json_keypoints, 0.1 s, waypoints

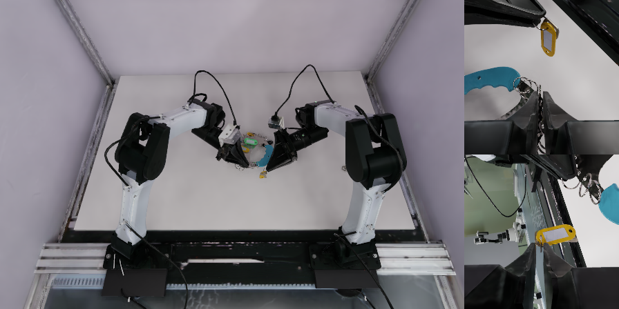R 249 -97 139, -30 91 -29, 24 -23 -94, 3. L 275 -20 109, -51 -83 -23, -85 52 1, 2. Camera -115 -1 853, 49 3 -87, 0 -100 -3
{"right": {"points": [285.7, -205.2, 173.8, 246.4, -93.9, 149.5, 252.0, -99.1, 127.5]}, "left": {"points": [336.1, 79.7, 136.9, 265.7, -14.2, 109.5, 284.3, -25.6, 109.3]}}

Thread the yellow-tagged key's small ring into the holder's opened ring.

{"right": {"points": [285.3, -205.2, 174.2, 246.7, -94.2, 148.0, 251.6, -98.8, 129.1]}, "left": {"points": [334.1, 81.0, 134.5, 265.1, -13.4, 105.9, 282.3, -23.7, 105.4]}}
